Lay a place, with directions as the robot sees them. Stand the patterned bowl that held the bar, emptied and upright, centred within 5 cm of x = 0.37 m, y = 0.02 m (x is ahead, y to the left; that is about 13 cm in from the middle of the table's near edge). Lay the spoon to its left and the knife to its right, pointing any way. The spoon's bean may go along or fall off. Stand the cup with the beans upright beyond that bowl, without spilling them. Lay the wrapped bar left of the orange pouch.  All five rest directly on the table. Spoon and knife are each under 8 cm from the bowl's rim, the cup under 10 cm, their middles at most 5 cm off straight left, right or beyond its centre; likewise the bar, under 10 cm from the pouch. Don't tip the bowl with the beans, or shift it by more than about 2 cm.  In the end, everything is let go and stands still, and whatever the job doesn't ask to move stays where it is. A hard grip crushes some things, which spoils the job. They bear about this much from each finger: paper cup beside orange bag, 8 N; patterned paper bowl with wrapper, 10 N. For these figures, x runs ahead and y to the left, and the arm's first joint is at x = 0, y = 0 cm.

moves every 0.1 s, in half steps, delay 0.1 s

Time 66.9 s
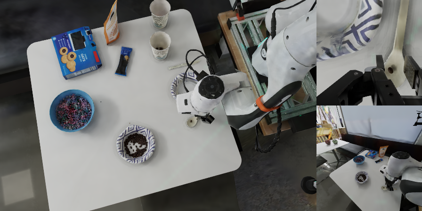C573 R537770323500600507577504437030e607618346

R483452551541476488500
R466462562545474491540
R454466571549474493540
R443474581552470495540
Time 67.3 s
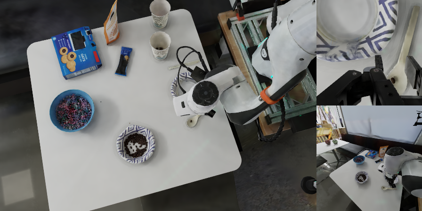C573 R537766329506598520585506448038e608617348

R436478588554468497540
R432482594554466497537
R432484596556466495528
R432484594556464495519
